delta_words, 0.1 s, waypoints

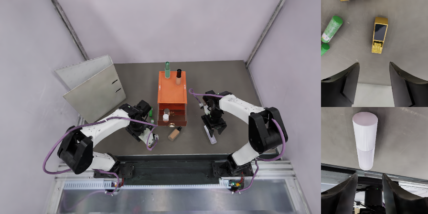R 265 863 337, 4 99 -13, 95 0 32, 41. L -157 845 361, 7 100 4, -67 8 -74, 49. Camera 924, -3 86 51, 100 4 0

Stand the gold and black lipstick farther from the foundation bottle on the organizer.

R ccw 1 open 1 L left 3 down 14 near 8 tipnear 2 cw 7 tipleft 5 open 1
